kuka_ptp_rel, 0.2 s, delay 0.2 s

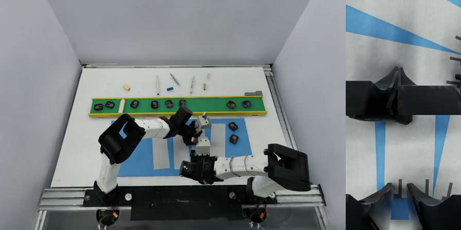R joints 76 85 38 -30 43 72, 147 -86 29, 71 0 -71, 0 -100 1, 17. L joints -48 117 67 0 34 12, 246 -92 22, -5 -76 -64, -95 -16 26, 0. Camera -162 26 962, 52 0 -86, -1 -100 -1

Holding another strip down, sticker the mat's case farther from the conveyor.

R: PTP_REL {A1 -0.02, A2 0.05, A3 -0.06, A4 -0.05, A5 -0.01, A6 -0.04}
